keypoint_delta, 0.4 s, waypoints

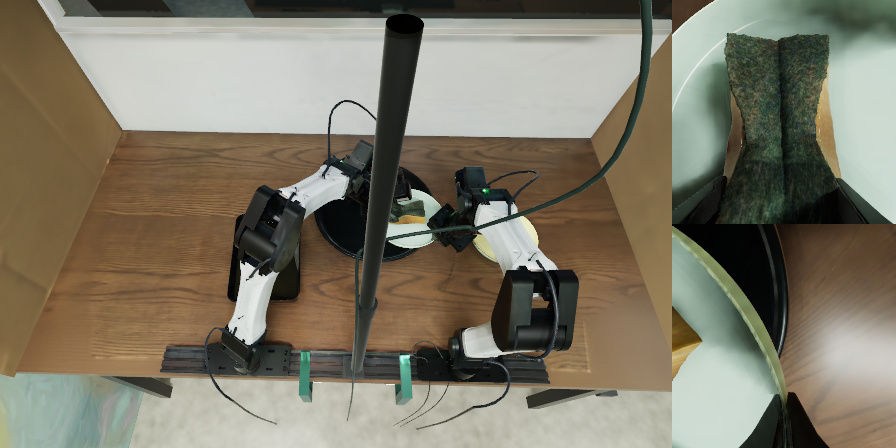R 248 827 474, -22 95 22, 65 31 -69, 3. L 149 833 557, 70 71 -1, -2 0 -100, 49. Camera 959, 0 85 53, 100 0 0

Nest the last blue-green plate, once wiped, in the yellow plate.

R500500501501499499496497505 L496508468495503501495505492
